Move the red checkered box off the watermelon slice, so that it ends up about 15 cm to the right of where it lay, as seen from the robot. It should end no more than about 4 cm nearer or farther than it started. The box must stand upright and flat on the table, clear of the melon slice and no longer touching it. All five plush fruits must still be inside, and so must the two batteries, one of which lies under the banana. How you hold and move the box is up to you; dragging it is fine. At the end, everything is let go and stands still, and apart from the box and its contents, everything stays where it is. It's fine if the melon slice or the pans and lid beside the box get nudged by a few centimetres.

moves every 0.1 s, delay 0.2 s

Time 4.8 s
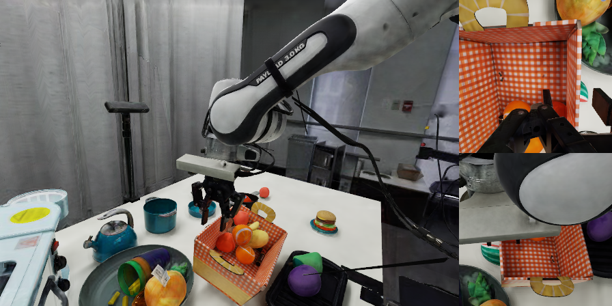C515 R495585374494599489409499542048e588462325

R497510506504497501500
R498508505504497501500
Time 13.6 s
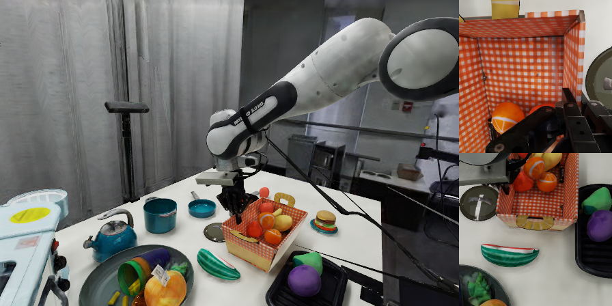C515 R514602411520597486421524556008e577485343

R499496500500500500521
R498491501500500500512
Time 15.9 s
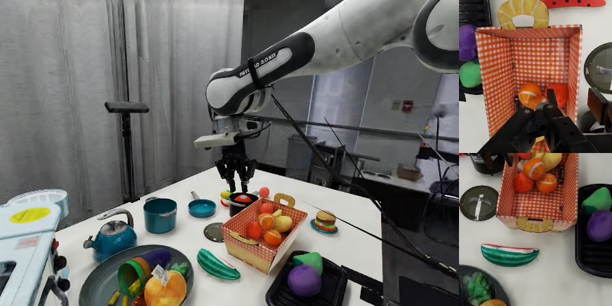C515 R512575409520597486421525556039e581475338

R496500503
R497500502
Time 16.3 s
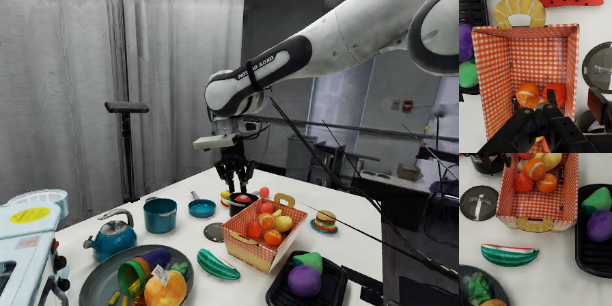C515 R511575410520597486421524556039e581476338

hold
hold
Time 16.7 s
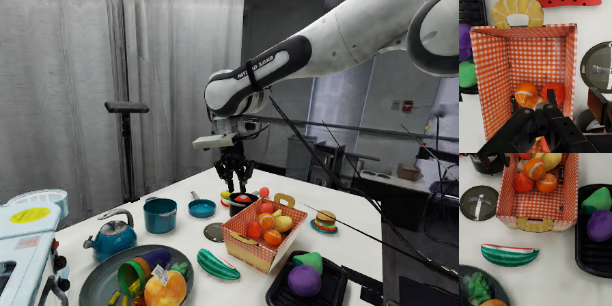C515 R511575410520597487421524556039e581476338

hold
hold
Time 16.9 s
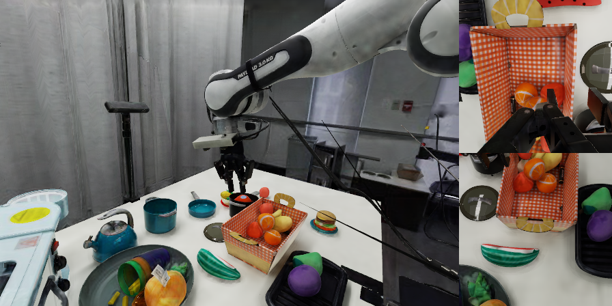C515 R511575410520597487421524556039e581476338

hold
hold
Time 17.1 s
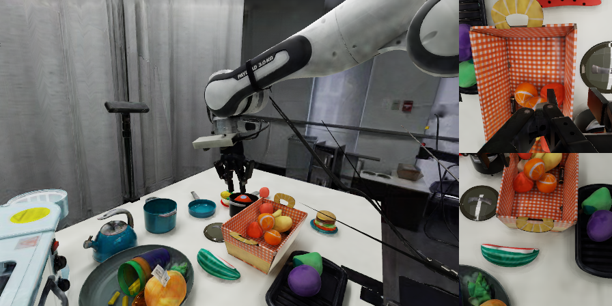C515 R511575410520597487421524556039e581476338

hold
hold
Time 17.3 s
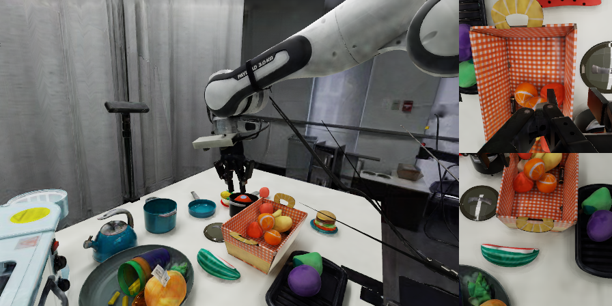C515 R511575410520597487421524556039e581476338

hold
hold
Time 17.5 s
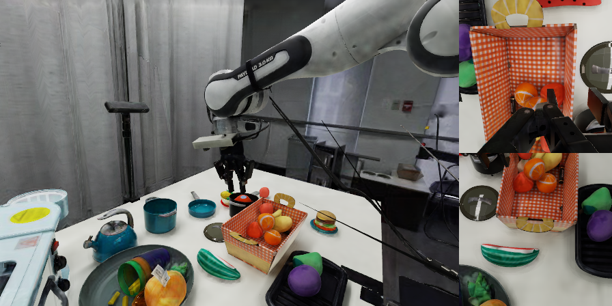C515 R511575410520597487421524556039e581476338

done
